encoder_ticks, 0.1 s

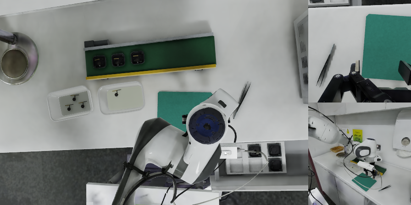R joints 7 4 -33 -122 1 124 -29, 491 -239 98, -2 -3 -100, -4 100 -3, 68. Camera 549 -210 917, -1 17 -99, 0 -99 -17
2125,2090,1677,664,2060,3462,1720,68

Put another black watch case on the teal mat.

2071,2000,1627,566,2023,3487,1615,68
